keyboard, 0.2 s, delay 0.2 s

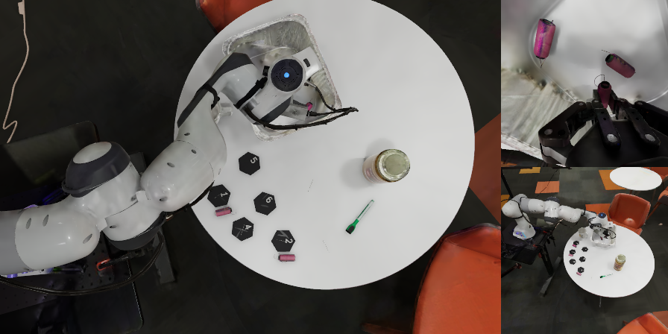R 103 1162 377, 8 95 30, -97 0 24, 19. Camera 1207, 0 100 9, 100 0 0

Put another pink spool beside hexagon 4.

> a9 r27 s39 e4 x19
